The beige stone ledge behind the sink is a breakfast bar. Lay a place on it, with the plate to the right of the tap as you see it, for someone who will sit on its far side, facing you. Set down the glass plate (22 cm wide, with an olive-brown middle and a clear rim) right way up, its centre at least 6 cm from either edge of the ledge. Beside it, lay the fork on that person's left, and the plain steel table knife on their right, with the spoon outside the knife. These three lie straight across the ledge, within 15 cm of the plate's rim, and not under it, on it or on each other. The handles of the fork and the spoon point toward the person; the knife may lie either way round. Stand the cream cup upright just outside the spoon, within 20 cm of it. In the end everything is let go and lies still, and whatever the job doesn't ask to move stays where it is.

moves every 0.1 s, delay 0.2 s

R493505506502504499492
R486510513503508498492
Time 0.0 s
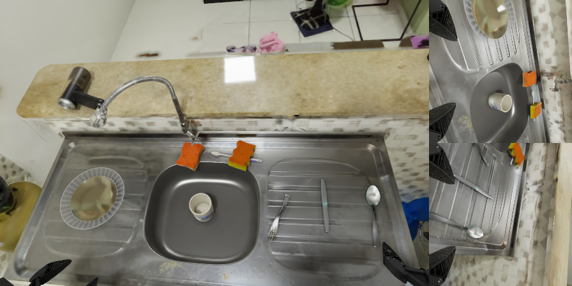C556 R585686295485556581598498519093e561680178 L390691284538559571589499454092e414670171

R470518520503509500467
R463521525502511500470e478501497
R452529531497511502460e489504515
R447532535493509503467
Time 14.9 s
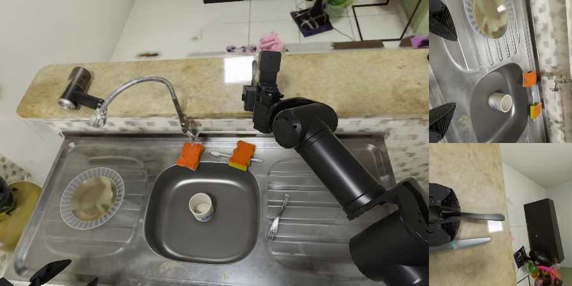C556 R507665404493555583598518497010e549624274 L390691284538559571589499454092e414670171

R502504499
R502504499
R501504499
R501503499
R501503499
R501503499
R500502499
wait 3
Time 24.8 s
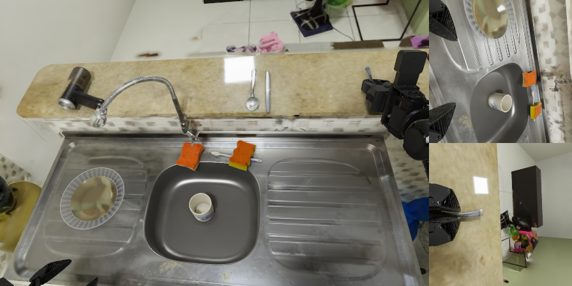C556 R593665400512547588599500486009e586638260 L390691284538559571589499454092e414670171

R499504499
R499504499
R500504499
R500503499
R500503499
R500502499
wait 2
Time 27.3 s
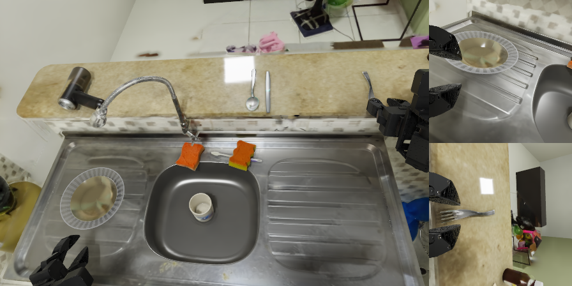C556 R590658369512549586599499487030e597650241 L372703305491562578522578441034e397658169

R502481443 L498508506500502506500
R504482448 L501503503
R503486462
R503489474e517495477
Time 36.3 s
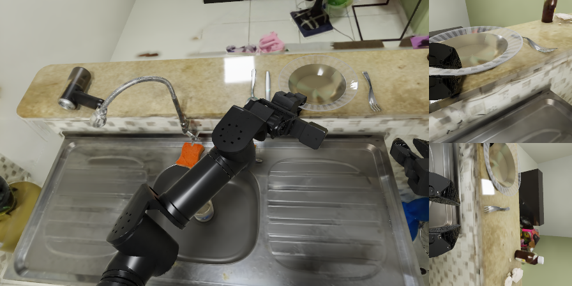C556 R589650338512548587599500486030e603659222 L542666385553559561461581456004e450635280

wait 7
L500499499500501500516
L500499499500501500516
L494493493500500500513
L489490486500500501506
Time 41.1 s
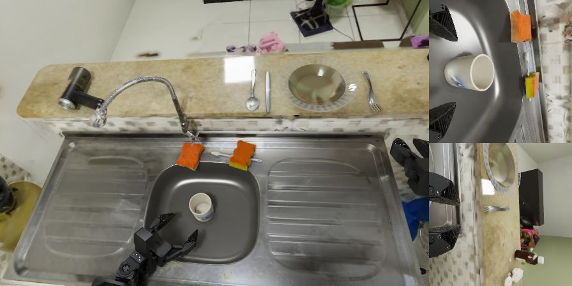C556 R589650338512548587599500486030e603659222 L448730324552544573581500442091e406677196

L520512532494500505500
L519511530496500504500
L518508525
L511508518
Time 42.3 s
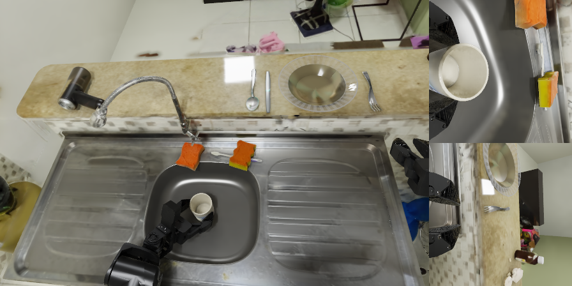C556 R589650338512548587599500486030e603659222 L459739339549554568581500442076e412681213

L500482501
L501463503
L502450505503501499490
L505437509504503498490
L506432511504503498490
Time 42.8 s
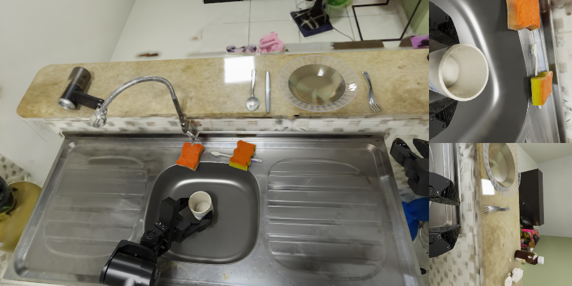C556 R589650338512548587599500486030e603659222 L460728339549555567581499441076e411680214

L509426518506502498490
L511426521506502497490
L512429523505502497490
L512429527505501497490
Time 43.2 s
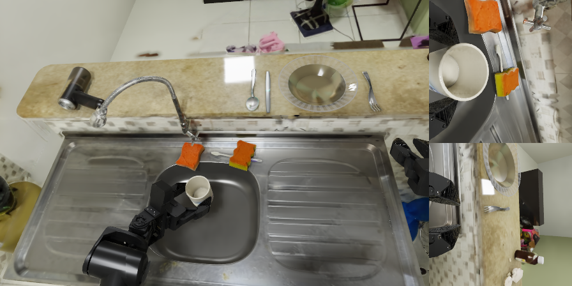C556 R589650338512548587599500486030e603659222 L463704343554552567579497439076e409678222

L514430531505501498490
L516432533504500498490
L518435537504499498490
L519439540503498498490
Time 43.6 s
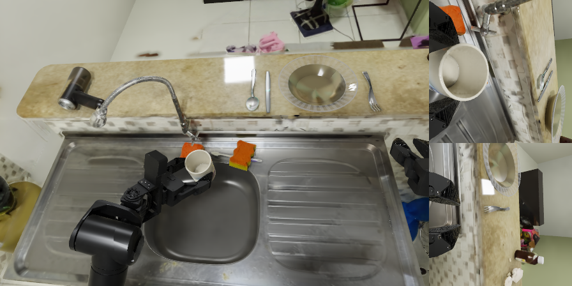C556 R589650338512548587599500486030e603659222 L468679353555548568578497438076e413674239

L520446545502496499490
L520449550502495500490
L522460554500493501490
L521467559499491502490
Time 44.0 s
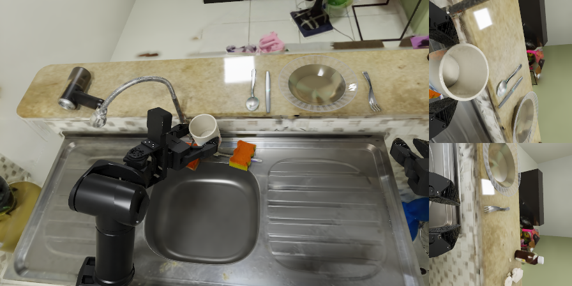C556 R589650338512548587599500486030e603659222 L476660370552547571582497442076e424663260

L521481554498491503490
L518491550498490503490
L513504534498492503490
L510509521499494502490e510485508
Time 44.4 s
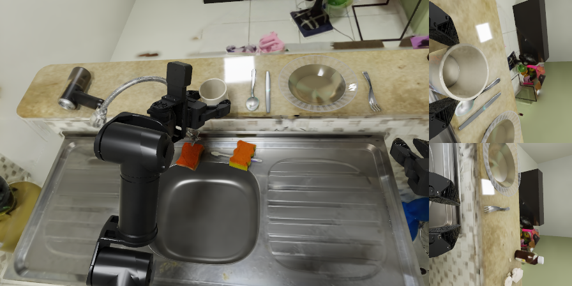C556 R589650338512548587599500486030e603659222 L482653392538551577590500456076e437650274

L504512510500496501490e497497502
L498512505
L497508502
L499506500
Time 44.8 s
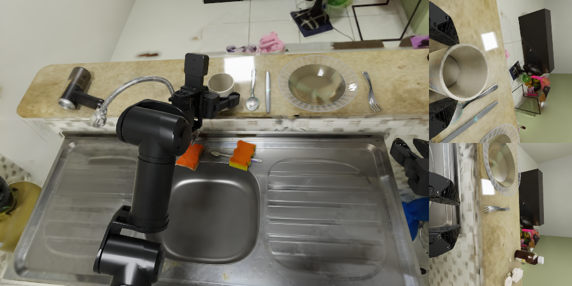C556 R589650338512548587599500486030e603659222 L485658397533553578592501460076e441646277

Le492499500
L499498501e492498501
L497498502
L498498502
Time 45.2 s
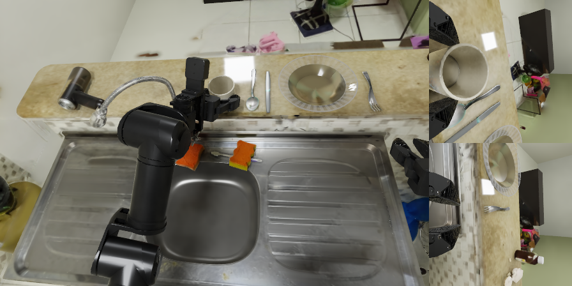C556 R589650338512548587599500486030e603659222 L485660397534553578592500460076e439646276

L499498502
hold
hold
L500498500500500500517
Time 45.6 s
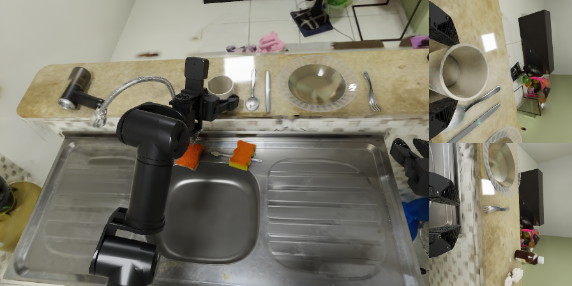C556 R589650338512548587599500486030e603659222 L485660397533553578592501461076e439646277

L500498500500500500517
L500499500500500500515
L499502499500500500507e489498501
L497497492e485501499
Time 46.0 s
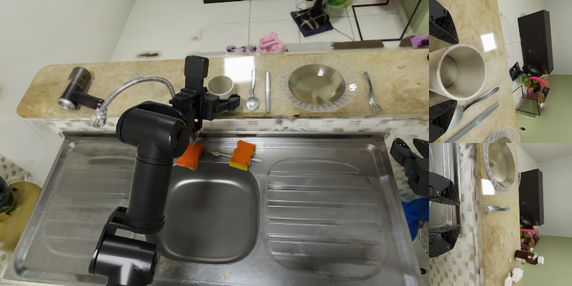C556 R589650338512548587599500486030e603659222 L485659397533553578592501461090e438646277

L489492486
L491483475
L488481467
L491482472499500500500
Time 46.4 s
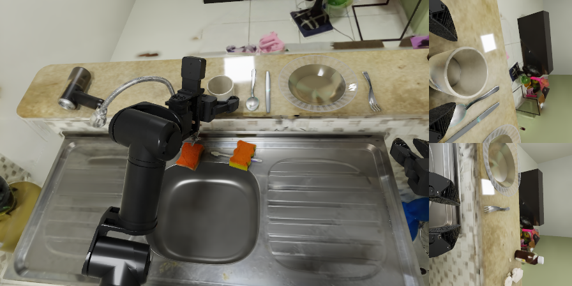C556 R589650338512548587599500486030e603659222 L482656392533553578592501461092e435647276

L496488478e492499500
L501492482498501500500e493498501
L497494485
L500491482499500501500
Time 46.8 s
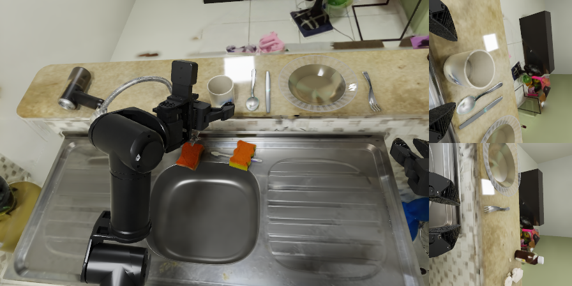C556 R589650338512548587599500486030e603659222 L480651382532555577592501461092e432648275

L499489479
L495487473501500500500
L496485466502500499500
L495488470502500499500
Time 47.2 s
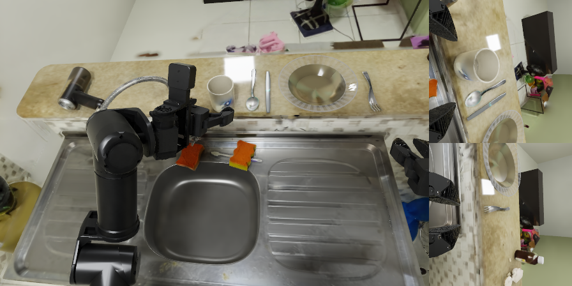C556 R589650338512548587599500486030e603659222 L480645373533555577592501460092e427648275

L497492477e485505493
L498497487e489502496
L498501495
L501502497
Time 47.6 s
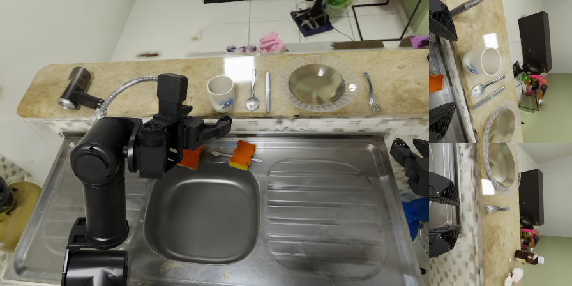C556 R589650338512548587599500486030e603659222 L478641364533553578592501461092e423649273

L501502498
L501502498
L501502498
L500502499
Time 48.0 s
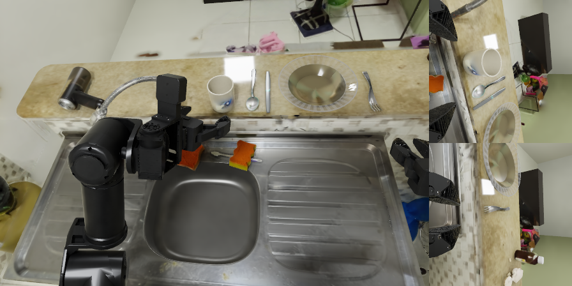C556 R589650338512548587599500486030e603659222 L478641364533553578592501460092e422649273

hold
hold
hold
hold
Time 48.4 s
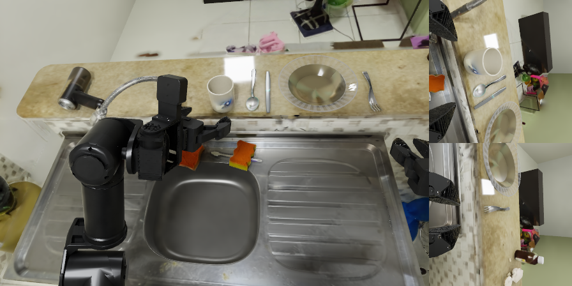C556 R589650338512548587599500486030e603659222 L478641364533553578592501460092e422649273

hold
hold
hold
hold
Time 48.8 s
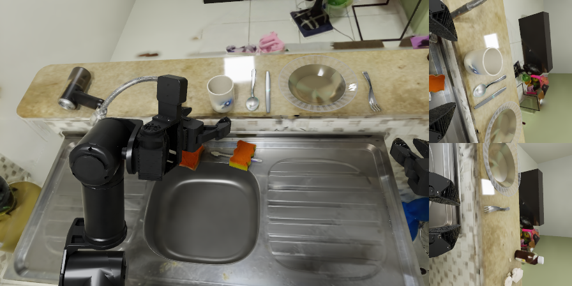C556 R589650338512548587599500486030e603659222 L478641364533553578592501460092e422649273

hold
hold
hold
hold
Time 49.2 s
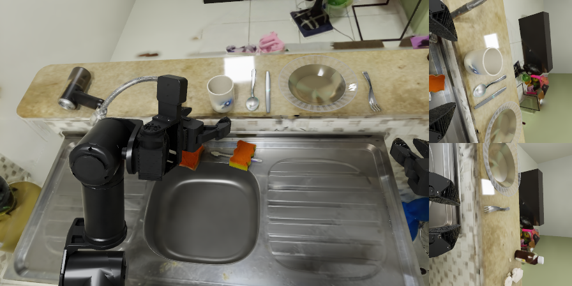C556 R589650338512548587599500486030e603659222 L478641364533553578592501460092e422649273

hold
hold
hold
hold
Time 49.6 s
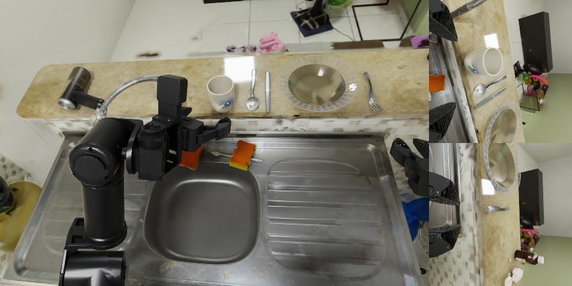C556 R589650338512548587599500486030e603659222 L478641364533553578592501460092e422649273

done
